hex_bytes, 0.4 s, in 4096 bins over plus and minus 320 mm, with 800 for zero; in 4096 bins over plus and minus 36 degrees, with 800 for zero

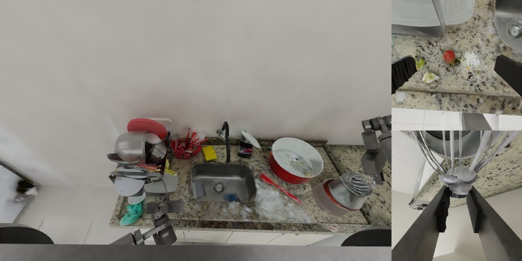R 902 776 382, 42 74 -52, 78 0 62, 20. L -146 950 336, -2 89 45, 100 0 5, 96. Base. Camera 1061, 0 74 68, 100 0 0

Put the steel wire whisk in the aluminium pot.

85B80386B800800800FFF80080080080080080002E800800800
